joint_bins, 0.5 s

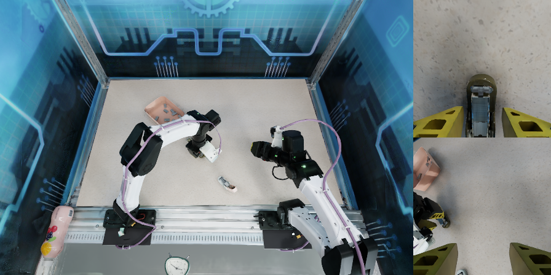R joints 12 46 33 -29 -18 24, 245 -197 157, 63 46 -62, 13 -86 -50, 42. L joints -43 120 89 -58 -1 86, 291 38 33, 2 1 -100, -77 64 -1, 32. Camera -169 -1 944, 50 1 -86, 1 -100 0

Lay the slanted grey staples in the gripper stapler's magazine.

128 128 128 128 128 128 116 145 127 173 89 132 125 73
